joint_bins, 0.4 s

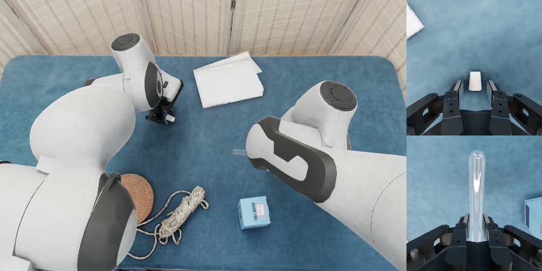R joints -4 12 10 -136 15 148 40, 508 -178 108, 1 17 -98, -100 4 0, 19. L joints -19 44 13 -96 -26 133 75, 654 133 25, -7 -17 -98, -94 34 1, 36. Camera 234 -19 877, 38 3 -92, 5 -100 -1

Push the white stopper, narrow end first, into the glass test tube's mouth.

128 128 128 128 128 128 128 0 128 129 128 128 128 129 128 1
